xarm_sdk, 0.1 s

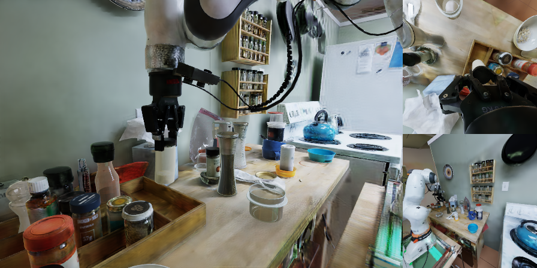R 470 440 185, -1 4 -100, -33 94 5, 51. Camera 79 723 301, 68 -70 -19, -72 -70 0
arm.set_servo_cartesian([469.8, 440.1, 185.1, 177.4, 0.1, -160.5])
arm.set_gripper_position(493)

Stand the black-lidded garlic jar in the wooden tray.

arm.set_servo_cartesian([487.7, 444.8, 189.3, 179.8, 0.3, -162.4])
arm.set_gripper_position(98)
